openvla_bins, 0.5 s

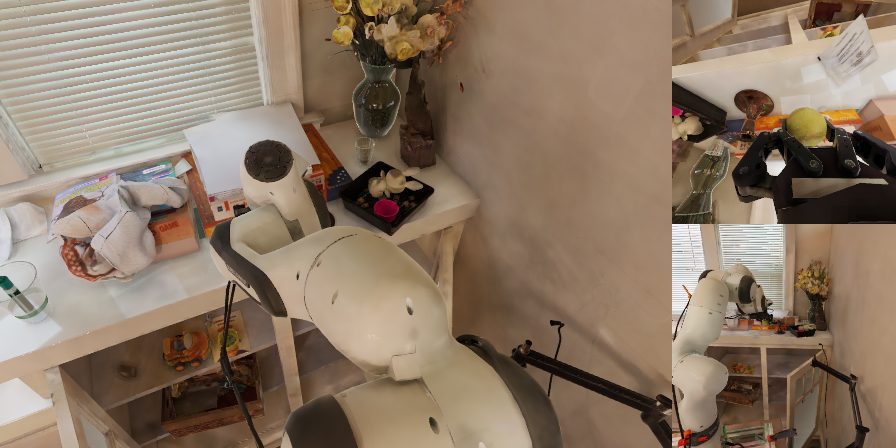R -143 -15 934, -14 22 97, -96 20 -18, 62. Camera 749, 0 -69 -72

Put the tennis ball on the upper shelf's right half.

128 128 128 128 128 128 66
